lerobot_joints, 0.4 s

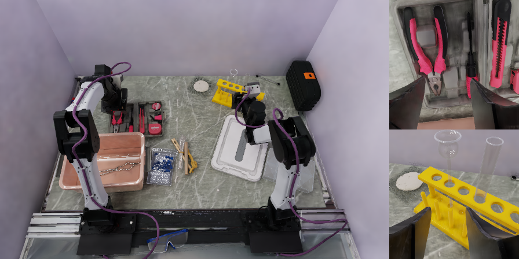R joints 10 115 49 65 0 0, 519 -213 136, 98 18 -1, 18 -98 0, 44. L joints 3 121 100 -48 6 3, 460 317 85, 35 -8 -93, -2 -100 8, 59. Camera -166 9 965, 52 -3 -86, -2 -100 2
{"right_j1.pos": 9.9, "right_j2.pos": 115.1, "right_j3.pos": 48.5, "right_j4.pos": 65.4, "right_j5.pos": -0.3, "right_j6.pos": -0.1, "right_grip.pos": 50, "left_j1.pos": 3.3, "left_j2.pos": 121.4, "left_j3.pos": 100.2, "left_j4.pos": -48.4, "left_j5.pos": 5.5, "left_j6.pos": 2.8, "left_grip.pos": 66}

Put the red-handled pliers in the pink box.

{"right_j1.pos": 9.9, "right_j2.pos": 115.1, "right_j3.pos": 48.5, "right_j4.pos": 65.4, "right_j5.pos": -0.3, "right_j6.pos": -0.1, "right_grip.pos": 50, "left_j1.pos": 4.1, "left_j2.pos": 123.0, "left_j3.pos": 101.1, "left_j4.pos": -48.4, "left_j5.pos": -0.4, "left_j6.pos": -0.3, "left_grip.pos": 66}
